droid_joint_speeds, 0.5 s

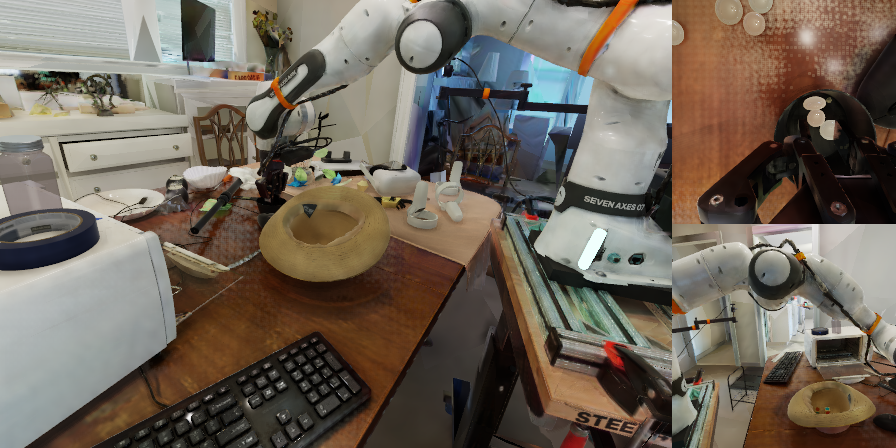R joints -4 70 -18 -62 23 130 -16, 727 -199 31, 0 0 -100, 15 99 0, 28. Camera 285 666 414, 24 -88 -42, -95 -30 7

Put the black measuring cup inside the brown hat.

[0.00, 0.00, 0.00, 0.00, 0.00, 0.00, 0.00, 0.68]
